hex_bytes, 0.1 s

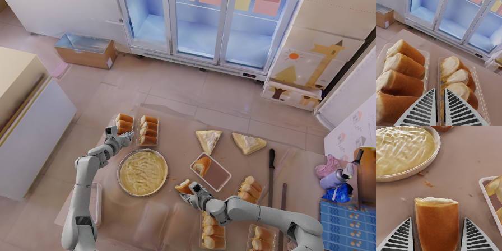R 0 1267 321, -39 79 48, 78 1 63, 82. L -331 1193 628, 21 67 71, 95 -32 2, 12. Camera 1294, 0 87 49, 100 0 0

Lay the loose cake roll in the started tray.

7FD80080780080080050F800800800800800800E20
